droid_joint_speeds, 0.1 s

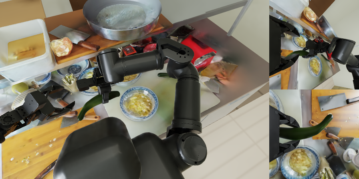R joints 73 -144 -83 -113 -57 69 41, 438 -68 97, 6 21 -98, 100 -2 6, 54. L joints 44 105 66 -142 75 31 -11, 404 66 274, 47 -73 -49, -86 -25 -44, 73. Camera -20 -46 819, 50 -24 -83, -44 -90 0

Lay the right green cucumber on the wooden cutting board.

[-0.27, 0.24, -0.43, -0.55, -0.25, 0.40, -0.55, 0.86, 0.00, 0.00, 0.00, 0.00, 0.00, 0.00, 0.00, 0.22]
